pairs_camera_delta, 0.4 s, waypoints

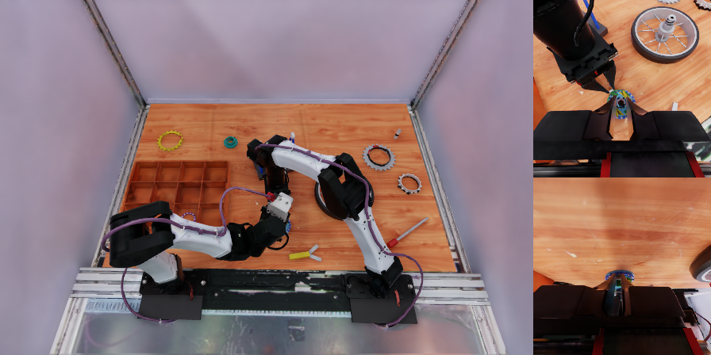R 38 102 998, 6 64 76, 100 -9 -1, 11. L 45 127 939, 47 -44 77, 85 45 -27, 20. Camera 936, -2 -51 -86

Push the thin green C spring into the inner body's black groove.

R: position x=+6 y=+3 z=+22 rotation rx=+1.8 ry=+2.0 rz=-0.7 grip=-11 | L: position x=-1 y=-1 z=+1 rotation rx=-0.1 ry=-0.2 rz=-0.2 grip=-20
